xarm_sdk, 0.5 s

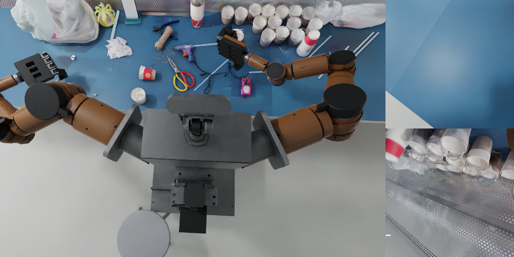R 517 -186 151, 82 -50 -28, -57 -73 -37, 68, tips -94 -68 154, -118 -142 154, -90 -157 154, -37 -90 44, -19 -109 35. L 268 741 70, 1 9 -100, 95 -31 -2, 2, tips -91 81 141, -99 113 134, -43 75 97, -37 91 43, -18 109 35. Camera -225 2 1251, 22 1 -97, 5 -100 0
right.set_servo_cartesian([517.0, -185.9, 151.0, -127.2, -62.5, -87.3])
right.set_gripper_position(385)
right.move_thumb(-94.5, -68.2, 153.7)
right.move_index(-117.9, -142.4, 153.6)
right.move_middle(-89.7, -157.3, 153.7)
right.move_ring(-37.0, -90.3, 43.9)
right.move_little(-18.9, -109.1, 35.0)
left.set_servo_cartesian([268.3, 741.3, 69.9, -178.9, -4.9, 72.1])
left.set_gripper_position(9)
left.move_thumb(-90.6, 81.4, 140.7)
left.move_index(-98.6, 112.8, 133.9)
left.move_middle(-43.1, 75.2, 97.1)
left.move_ring(-36.8, 90.5, 42.8)
left.move_little(-18.5, 109.3, 35.0)

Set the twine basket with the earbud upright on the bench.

right.set_servo_cartesian([496.2, -157.9, 149.8, -127.9, -58.5, -85.7])
right.set_gripper_position(378)
right.move_thumb(-95.3, -67.8, 154.0)
right.move_index(-118.0, -142.6, 153.7)
right.move_middle(-90.0, -157.6, 153.7)
right.move_ring(-37.3, -90.5, 43.4)
right.move_little(-18.8, -109.1, 35.3)
left.set_servo_cartesian([281.9, 692.2, 77.1, -176.8, -3.2, 67.1])
left.set_gripper_position(0)
left.move_thumb(-91.2, 81.0, 141.3)
left.move_index(-98.5, 112.8, 134.3)
left.move_middle(-43.0, 75.3, 97.8)
left.move_ring(-37.1, 90.8, 42.3)
left.move_little(-18.3, 109.3, 35.5)
